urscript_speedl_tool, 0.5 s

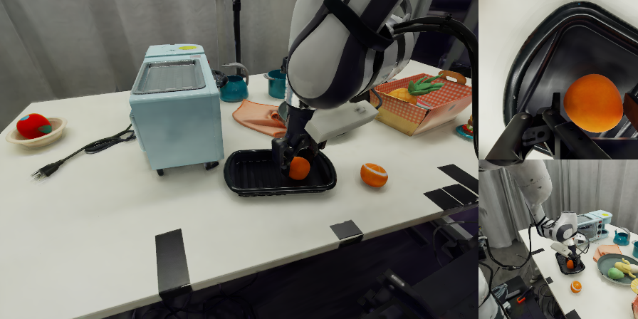R 125 362 423, 1 100 0, -88 1 -48, 67. Camera 388, -2 62 79, 100 3 0

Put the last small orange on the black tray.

speedl(in_tool([0.053, -0.069, -0.103, -0.01, -0.01, 0.06]), a=5)
rq_move(47)
